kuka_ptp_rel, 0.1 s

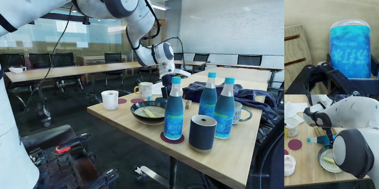R joints 10 59 8 -68 -28 107 -76, 678 92 30, -17 -41 -89, -95 -16 26, 66. Camera 91 -380 325, 60 74 -30, 78 -62 0

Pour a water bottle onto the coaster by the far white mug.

PTP_REL {A1 0.15, A2 0.06, A3 -0.14, A4 0.21, A5 -0.18, A6 -0.03, A7 0.17}
GRIP(25.6)
